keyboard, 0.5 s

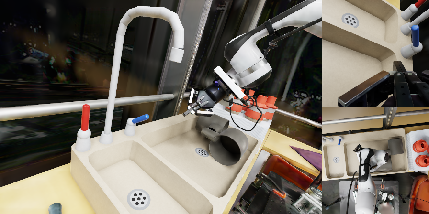R 146 200 545, -69 62 -38, -72 -50 49, 0. Camera 428, 8 34 94, 97 -23 0

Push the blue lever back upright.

> a80 f34 s52 k17 e12 j5 x1
